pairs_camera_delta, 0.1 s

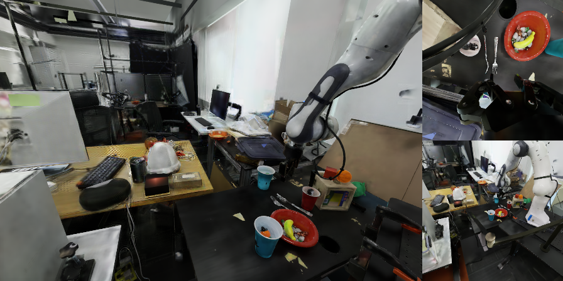R 349 172 777, -3 93 35, -77 20 -61, 61. Camera 602, 4 -93 -36

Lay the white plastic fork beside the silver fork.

done
